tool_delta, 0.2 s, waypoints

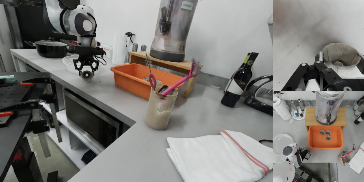R -259 263 688, 0 100 0, -91 0 -42, 59. Camera 299, 6 42 91, 99 -14 0

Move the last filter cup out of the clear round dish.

R502501497500500500459
